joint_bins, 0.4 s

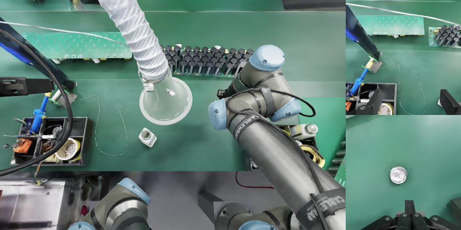R joints -73 -94 -121 -55 93 34, 469 -235 114, 0 3 -100, -30 -95 -3, 1. L joints -45 -54 -109 -85 71 40, 378 317 442, 50 1 -87, 2 -100 1, 88. Camera 189 -1 790, 32 0 -95, 0 -100 0

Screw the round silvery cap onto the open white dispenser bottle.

128 118 128 137 126 118 197 128 128 128 128 128 128 255
